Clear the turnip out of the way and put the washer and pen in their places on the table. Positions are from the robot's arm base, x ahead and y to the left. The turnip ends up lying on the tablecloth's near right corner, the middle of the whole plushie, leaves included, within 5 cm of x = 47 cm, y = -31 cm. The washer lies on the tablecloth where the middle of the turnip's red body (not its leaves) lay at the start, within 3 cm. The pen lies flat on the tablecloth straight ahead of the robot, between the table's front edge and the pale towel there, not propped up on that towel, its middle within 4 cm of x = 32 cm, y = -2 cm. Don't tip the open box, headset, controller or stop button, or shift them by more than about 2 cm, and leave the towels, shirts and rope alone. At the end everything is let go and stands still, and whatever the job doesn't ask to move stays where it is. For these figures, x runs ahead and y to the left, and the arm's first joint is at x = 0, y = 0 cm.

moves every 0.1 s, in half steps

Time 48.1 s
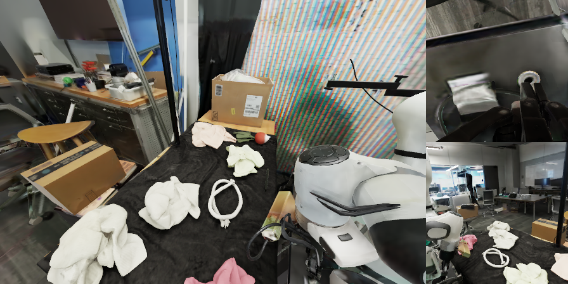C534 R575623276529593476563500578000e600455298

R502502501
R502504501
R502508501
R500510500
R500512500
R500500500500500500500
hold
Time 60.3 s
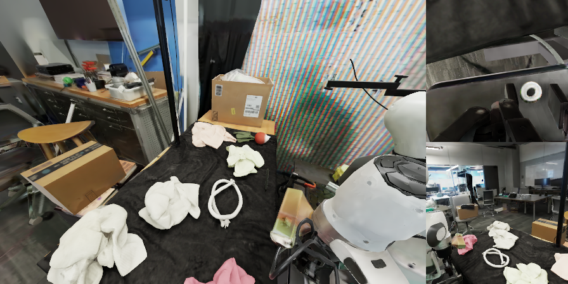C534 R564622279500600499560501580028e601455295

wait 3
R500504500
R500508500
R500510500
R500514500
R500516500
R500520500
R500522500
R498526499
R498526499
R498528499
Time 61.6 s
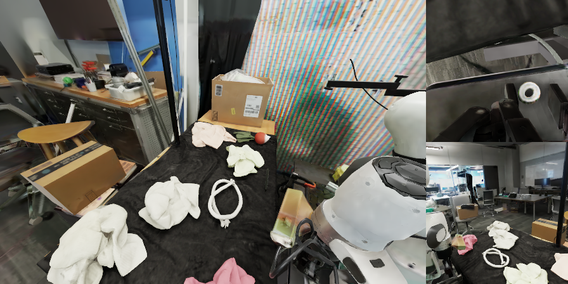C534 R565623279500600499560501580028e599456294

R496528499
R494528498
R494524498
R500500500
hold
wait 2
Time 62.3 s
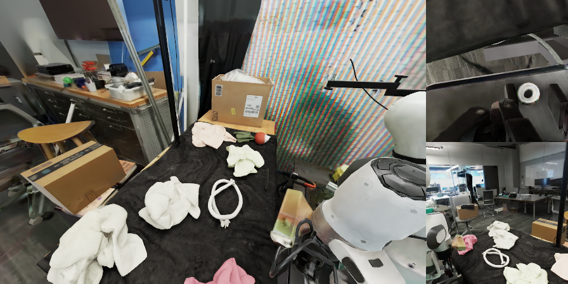C534 R565624280500600498560501580028e598457294

R501500498500500500472
R501500498500500500472
R501500498500500500476
R501502498500500500484
R501502498500500500484
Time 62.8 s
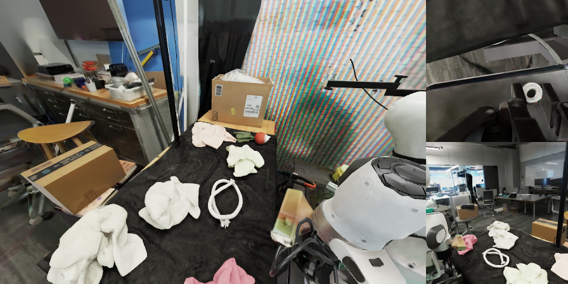C534 R565624279500600498560502580016e599456294

R501502498500500500484
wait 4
R500498500501500498490
R497492501501500496490
R497482501503500492490
R492470502503500488490
R485456504505500486490
R477446509506500485490
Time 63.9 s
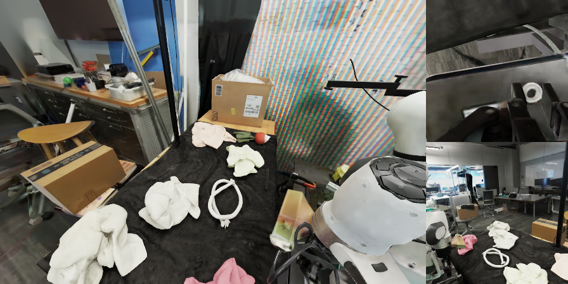C534 R566622278506600500560496580016e602455297

R479454510504500491490
R483468508502498494490
R491482506
R494490506
R494494506
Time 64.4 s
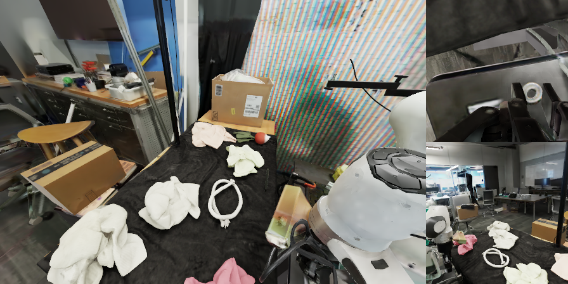C534 R565617279509600501560494580016e609452298

R493494507
R492494504
R493496503
R496496499
hold
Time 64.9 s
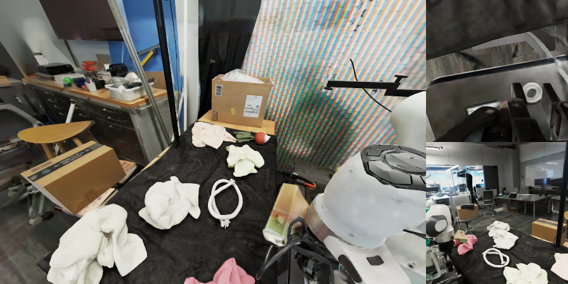C534 R564617280510599501559493580016e609452298

hold
hold
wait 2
R481492507
R462484510
R442472521
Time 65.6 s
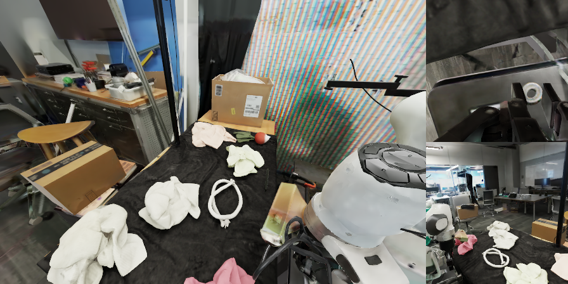C534 R561615280510599501559493580016e610452299

R430464532
R425458543
R425456550
R424454555
R428458560502504501490
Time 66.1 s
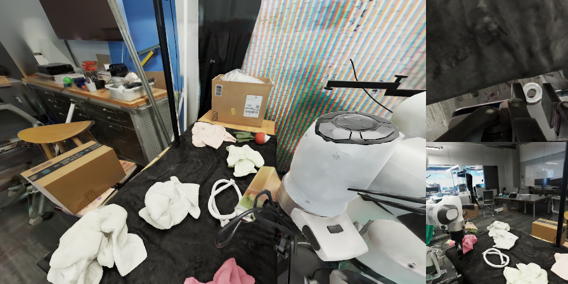C534 R548607287510600500560494580016e613451301

R429462565502508501490
R430468568503510499490
R449480555503506499490
R450488560503512499490
R450496567504518501490
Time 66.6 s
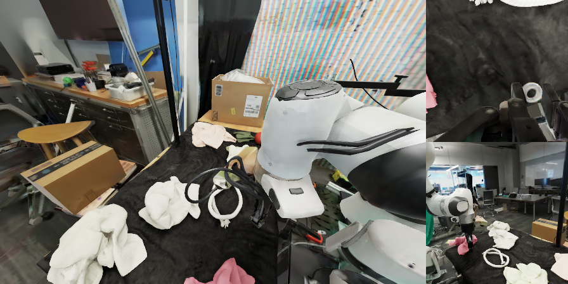C534 R537601297509600499566495575016e613451304

R443500580504524501490
R456506565506518499490
R454514568504524498490
R452520571504528498490
R448522576506532499490
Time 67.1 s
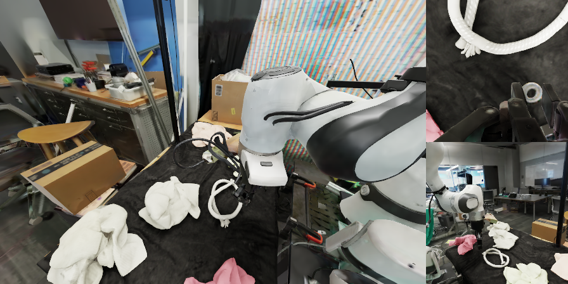C534 R529598309507600498576496565016e610452306

R443522584506536499490
R441522588507538497490
R442522586505538496490
R441524588505538496490
R439524589507538497490
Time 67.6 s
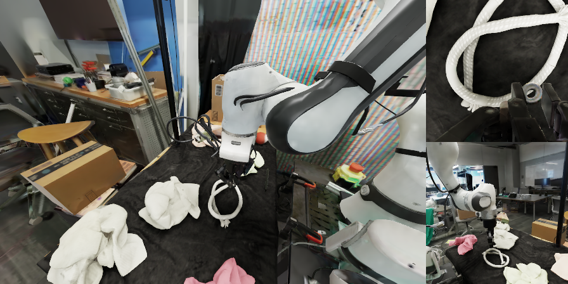C534 R520598323505600498588496547016e604454310

R442526586506538499490
R439526587506538499490
R441526588504538498490
R440526585504538498490
R439526587504540498490
